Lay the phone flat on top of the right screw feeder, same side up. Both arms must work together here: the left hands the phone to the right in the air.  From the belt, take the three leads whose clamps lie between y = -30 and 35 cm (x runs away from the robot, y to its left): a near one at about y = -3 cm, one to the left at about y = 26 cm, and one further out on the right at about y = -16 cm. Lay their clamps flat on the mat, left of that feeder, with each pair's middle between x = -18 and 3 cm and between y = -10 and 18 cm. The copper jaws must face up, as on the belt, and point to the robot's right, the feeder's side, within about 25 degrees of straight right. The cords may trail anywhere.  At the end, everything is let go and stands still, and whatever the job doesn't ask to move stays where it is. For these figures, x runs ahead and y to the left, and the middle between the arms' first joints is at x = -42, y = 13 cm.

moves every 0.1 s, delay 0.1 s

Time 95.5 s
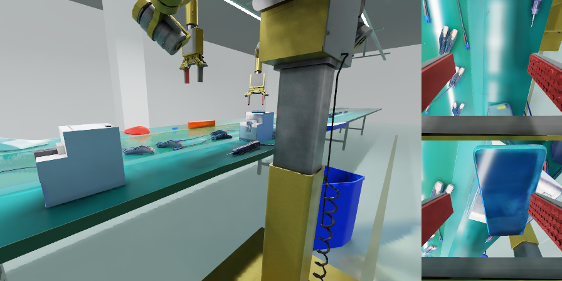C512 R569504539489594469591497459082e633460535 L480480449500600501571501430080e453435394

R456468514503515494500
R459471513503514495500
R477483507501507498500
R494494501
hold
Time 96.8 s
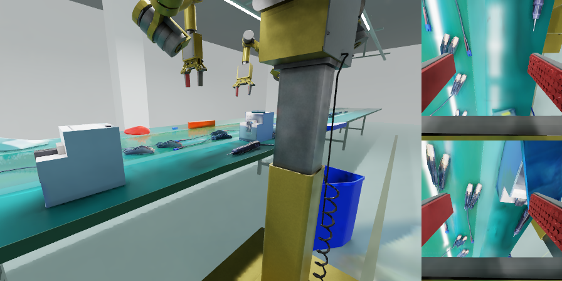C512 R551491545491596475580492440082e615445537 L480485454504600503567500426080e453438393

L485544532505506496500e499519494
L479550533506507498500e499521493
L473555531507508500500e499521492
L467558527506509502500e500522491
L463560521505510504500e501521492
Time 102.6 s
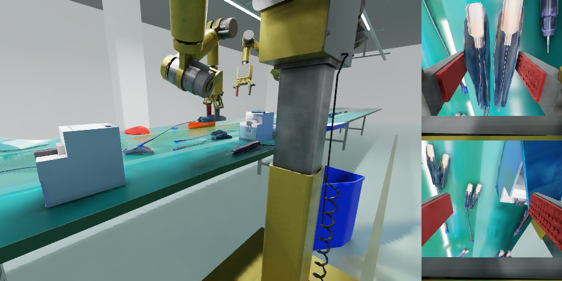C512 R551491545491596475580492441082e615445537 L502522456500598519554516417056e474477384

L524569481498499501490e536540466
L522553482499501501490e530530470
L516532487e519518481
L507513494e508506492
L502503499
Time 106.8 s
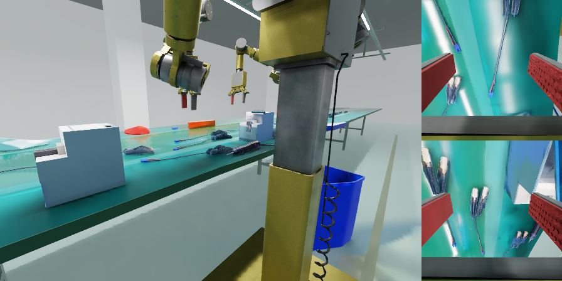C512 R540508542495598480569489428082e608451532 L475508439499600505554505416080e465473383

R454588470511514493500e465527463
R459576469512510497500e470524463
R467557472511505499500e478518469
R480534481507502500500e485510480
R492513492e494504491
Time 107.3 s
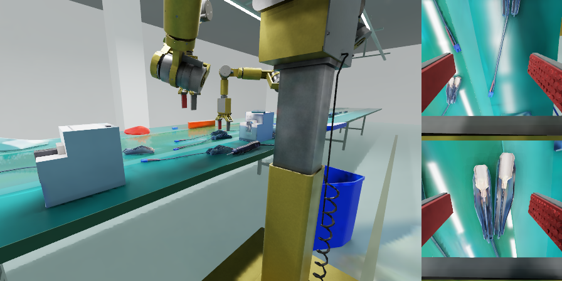C512 R519547529500600500552500415082e593462516 L475507439499600505554505416080e465473383

R498502498
hold
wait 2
R500505498499500500494
R499510496499499499494
R500513497500499499494
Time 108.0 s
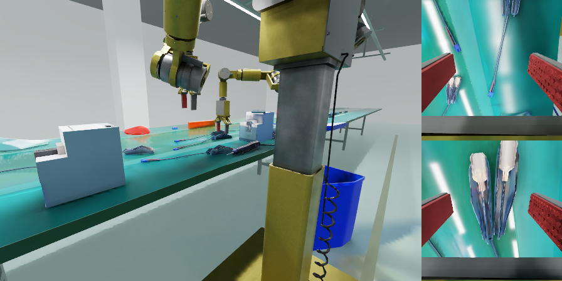C512 R517550528500600501552501415079e592463514 L475507439499600505554505416080e465473383

R500514499
R500514500
R500510500
R500504500500500500460
R500500500500500500460
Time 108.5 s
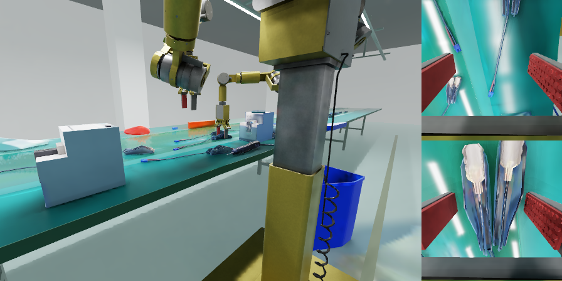C512 R517555527500600501552500415070e591464512 L475507439499600505554505416080e465473383

R500500500500500500465
R500500500500500500478
R500500500500500500478
R500500500500500500478
R500488498
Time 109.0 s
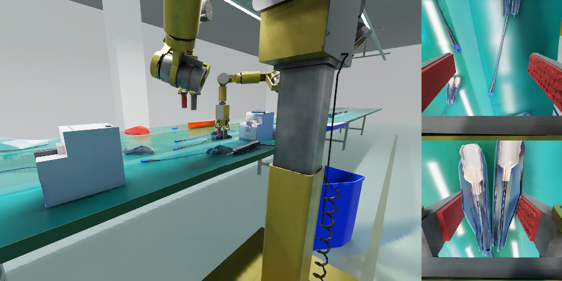C512 R517555527500600501552500415052e591464512 L475507439499600505554505416080e465473383

R500476497
R501470483
R501468469
R501470462
R501472459
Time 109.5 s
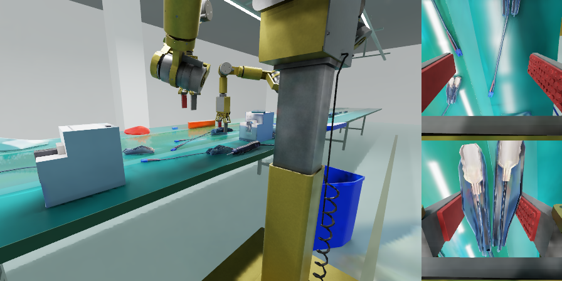C512 R517542519500600501552501415052e592465512 L475507439499600505554505416080e465473383

R501473458
R501473458499498501490
R501473458
R501473457
R501476461
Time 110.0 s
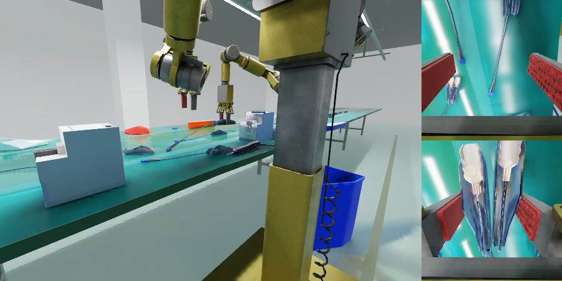C512 R519528496499600500553500415052e588467507 L475507439499600505554505416080e465473383

R501478465
R500487480
R499496494
hold
hold
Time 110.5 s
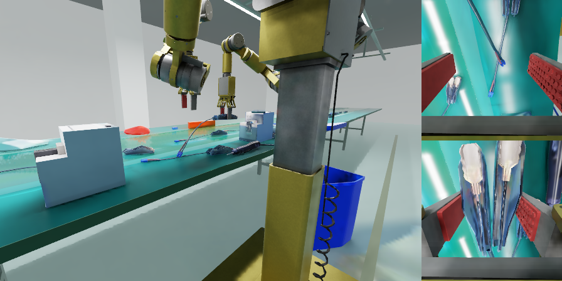C512 R519520485499600500554500416052e584466502 L475507439499600505554505416080e465473383

hold
hold
hold
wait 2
R499520494e503511491
R499563481e512536473
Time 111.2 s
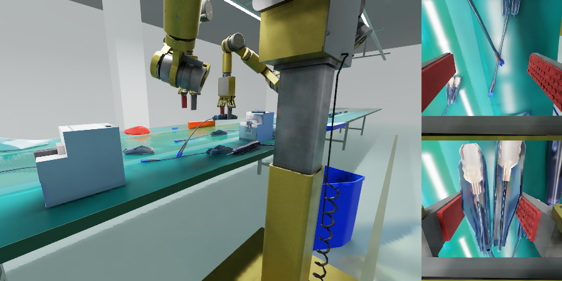C512 R519522485499600500553501415052e585468500 L475507439499600505554505416080e465473383

R504592468e521551457
R509576468500498499490e519540462
R507534483e509517482
R502506496
hold
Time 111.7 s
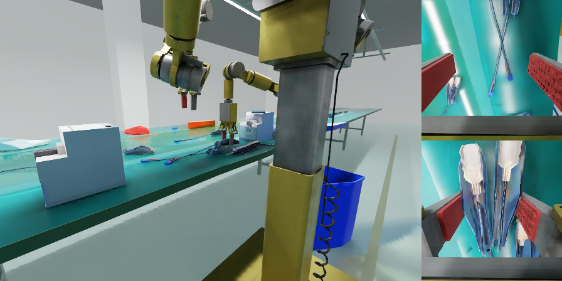C512 R521552474500600500555500416052e592484488 L475507439499600505554505416080e465473383

hold
hold
R499505500
R499510500501500500490
R500510500
R501507500
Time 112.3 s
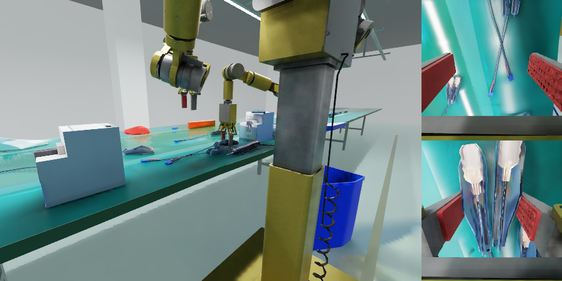C512 R520554475499600501555501416052e592484488 L475507439499600505554505416080e465473383

R501503500500500500514
R500501500500500500511
R500500500500500500510
hold
hold
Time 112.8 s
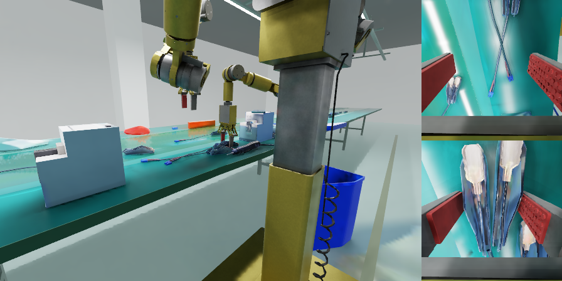C512 R520555474499600501555501416061e592484487 L475507439499600505554505416080e465473383

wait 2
R500488500
R500477500
R498468508500500500505
R497461517500499500505
R496464529500497500510
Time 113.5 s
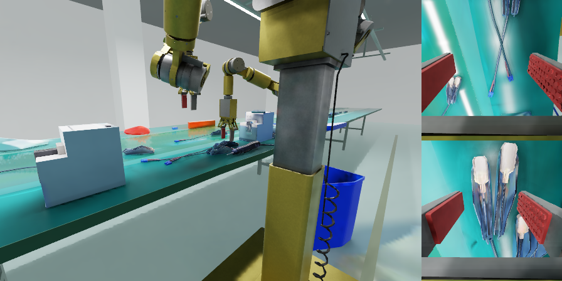C512 R520545477500600501555501417063e590481490 L475507439499600505554505416080e465473383

R496470537500496500508
R497472541500496500513
R497472541500496501510e498475532
R497475536500497501512e500475531
R498478534501497500507
